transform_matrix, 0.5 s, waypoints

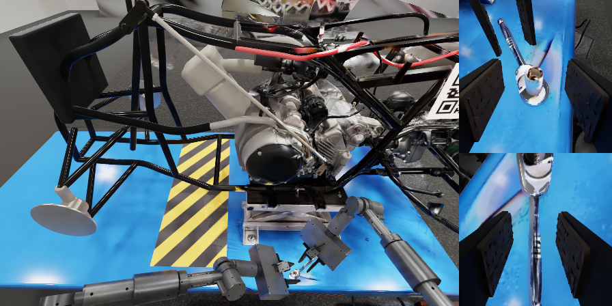R 393 -280 27, -24 34 -91, 83 55 -1, 31. L 357 -217 46, 13 -80 -58, -99 -16 1, 46. Base. Camera 83 0 863, 74 -1 -68, -1 -100 0
right matrix: -0.499 0.834 -0.235 0.393 0.760 0.552 0.344 -0.280 0.417 -0.007 -0.909 0.027; gripper: 0.031
left matrix: 0.102 -0.987 0.127 0.357 -0.574 -0.163 -0.803 -0.217 0.813 0.009 -0.583 0.046; gripper: 0.046
base: 0.000 0.000 0.000

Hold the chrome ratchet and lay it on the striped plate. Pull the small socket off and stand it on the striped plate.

right matrix: -0.499 0.834 -0.235 0.393 0.760 0.552 0.344 -0.280 0.417 -0.007 -0.909 0.019; gripper: 0.030
left matrix: 0.101 -0.987 0.128 0.359 -0.575 -0.162 -0.802 -0.224 0.812 0.008 -0.584 0.037
base: 0.000 0.000 0.001
